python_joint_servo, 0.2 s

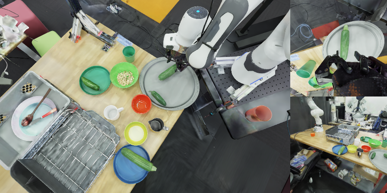R joints -40 14 17 -160 29 179 -71, 341 -163 88, 10 4 -99, -29 96 1, 67. Camera 615 165 854, -9 -27 -96, -94 33 0
arm.servo_j([-0.706, 0.252, 0.301, -2.791, 0.499, 3.127, -1.238])
arm.gripper.move(0.067)

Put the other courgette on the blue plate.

arm.servo_j([-0.722, 0.392, 0.310, -2.746, 0.493, 3.225, -1.262])
arm.gripper.move(0.066)
